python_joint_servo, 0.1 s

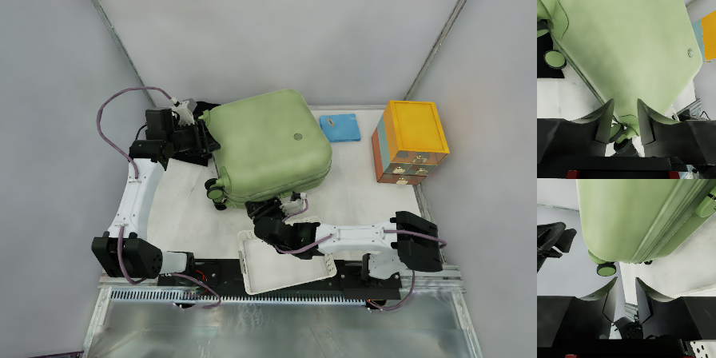R joints 79 85 51 1 52 98, 179 80 186, 86 38 -34, -16 -42 -89, 27. L joints -2 77 80 -42 28 -12, 348 206 279, 66 -50 -56, -25 -85 46, 38. Camera -161 2 956, 49 3 -87, 1 -100 -3
right.servo_j([1.385, 1.486, 0.896, 0.022, 0.915, 1.707])
right.gripper.move(0.027)
left.servo_j([-0.030, 1.349, 1.393, -0.741, 0.497, -0.201])
left.gripper.move(0.038)

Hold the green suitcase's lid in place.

right.servo_j([1.428, 1.598, 0.868, 0.214, 1.092, 1.912])
left.servo_j([-0.167, 1.405, 1.537, -0.847, 0.354, -0.157])
left.gripper.move(0.043)
